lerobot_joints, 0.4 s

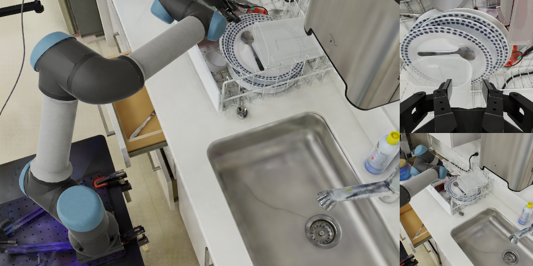R joints -147 -63 78 -134 -114 215, 629 445 229, 59 -10 -80, 16 99 -1, 44. Camera 132 -587 1419, 17 47 -86, 94 -34 0
{"j1.pos": -147.3, "j2.pos": -62.7, "j3.pos": 77.7, "j4.pos": -133.9, "j5.pos": -113.6, "j6.pos": 215.5, "grip.pos": 52}

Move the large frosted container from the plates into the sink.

{"j1.pos": -147.6, "j2.pos": -61.7, "j3.pos": 77.6, "j4.pos": -134.9, "j5.pos": -113.4, "j6.pos": 215.2, "grip.pos": 52}
